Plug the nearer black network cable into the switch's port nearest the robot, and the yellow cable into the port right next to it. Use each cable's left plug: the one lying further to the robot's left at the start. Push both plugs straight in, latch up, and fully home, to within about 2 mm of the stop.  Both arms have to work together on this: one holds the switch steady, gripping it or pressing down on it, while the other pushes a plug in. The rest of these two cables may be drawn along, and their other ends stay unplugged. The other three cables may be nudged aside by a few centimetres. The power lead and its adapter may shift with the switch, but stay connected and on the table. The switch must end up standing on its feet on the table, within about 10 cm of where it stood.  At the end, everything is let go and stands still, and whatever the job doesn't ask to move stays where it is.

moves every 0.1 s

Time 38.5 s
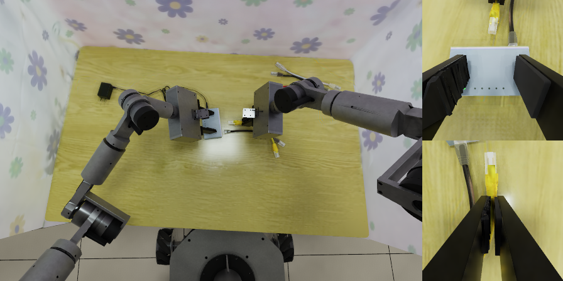C577 R527691305468595504505497600004e575566260 L499688304559580508512500401050e421647239

R499501499500497500497
R498501500500497500497
R498501499500497499497
R498501499500496499497
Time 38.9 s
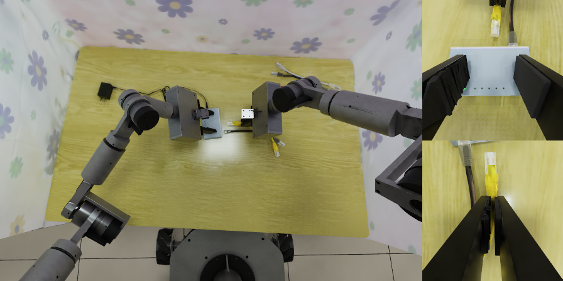C577 R527691305469595503501497600004e575567260 L499688304559580508512500401050e421647239

R498501499500496500497e506503504
R497501500501496500497e507503505
R498500500501496500497
R498501499500496500497
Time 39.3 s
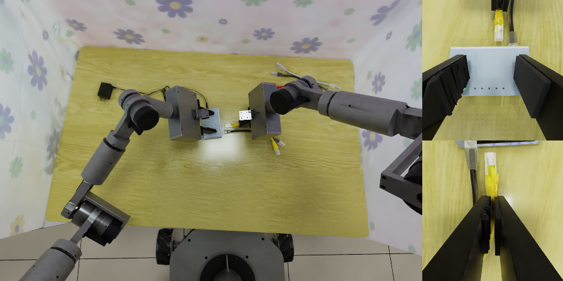C577 R525692304469595502494496600004e576568261 L499688304559580508512500401050e421647239

R498501499500497500497
R498501500500498500497
hold
hold
